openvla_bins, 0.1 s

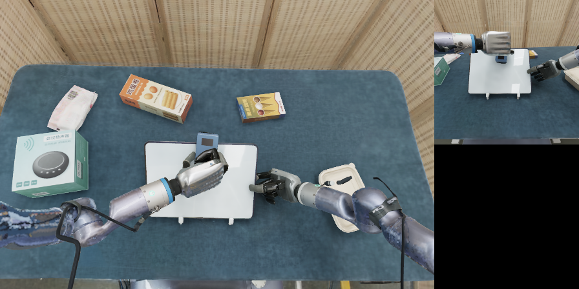R 90 116 777, -99 -14 -8, -3 -30 95, 5, tips -20 100 105, -40 109 134, -45 75 99, -54 73 77, -71 74 70. L -31 29 714, -1 -46 89, 100 3 3, 53, tips -1 90 124, 14 135 150, 23 79 88, 35 78 70, 53 83 64. Camera 847, 2 -37 -93

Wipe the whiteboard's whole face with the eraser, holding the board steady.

127 128 128 128 128 128 0 128 128 128 128 128 128 128 128 128 128 128 128 128 128 128 129 128 131 128 128 128 114 128 128 128 128 128 128 128 128 128 128 128 128 128 128 128
